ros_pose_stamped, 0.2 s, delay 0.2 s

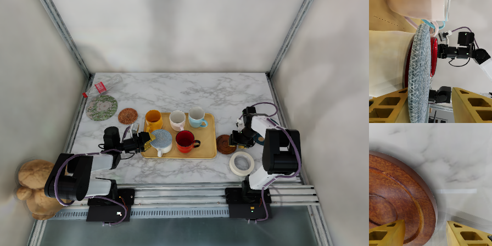R 242 -282 16, 0 18 -98, -11 -98 -18, 37. L 230 122 112, 33 -92 -19, 6 -18 98, 33. Camera -189 -13 951, 52 -1 -85, -1 -100 0
right_pose: {position: {x: 0.2418, y: -0.2818, z: 0.0160}, orientation: {x: -0.994, y: 0.055, z: 0.005, w: 0.092}}
right_gripper: {position: 0.0374}
left_pose: {position: {x: 0.2304, y: 0.1217, z: 0.1118}, orientation: {x: 0.760, y: 0.131, z: 0.108, w: 0.627}}
left_gripper: {position: 0.0328}

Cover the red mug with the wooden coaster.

right_pose: {position: {x: 0.2457, y: -0.2806, z: 0.0112}, orientation: {x: -0.994, y: 0.060, z: -0.004, w: 0.089}}
right_gripper: {position: 0.0379}
left_pose: {position: {x: 0.2343, y: 0.1226, z: 0.1089}, orientation: {x: 0.761, y: 0.139, z: 0.113, w: 0.623}}
left_gripper: {position: 0.0671}
